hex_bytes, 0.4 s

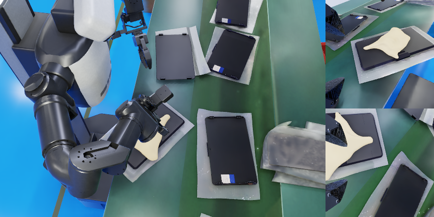R -4 1047 572, 36 90 25, 54 2 -84, 67. L -68 1070 887, 26 71 -66, -26 71 66, 80. Camera 1242, 0 85 53, 100 0 0

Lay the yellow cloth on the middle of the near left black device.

81A86879483E86474C3F2800800800800800800229
